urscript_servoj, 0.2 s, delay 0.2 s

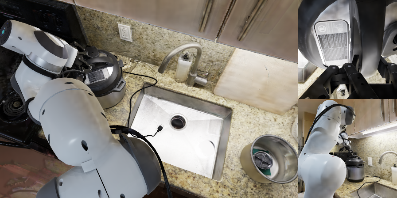R joints 8 15 38 -97 -44 111 121, 571 357 449, 45 -28 -85, 80 55 25, 28. Camera 142 -7 1114, 44 11 -89, 26 -97 0
servoj([0.1481, 0.2687, 0.6585, -1.6926, -0.7660, 1.9368, 2.1167])
rq_move(171)

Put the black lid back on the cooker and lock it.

servoj([0.1460, 0.3256, 0.6520, -1.6587, -0.7672, 1.9508, 2.0996])
rq_move(255)
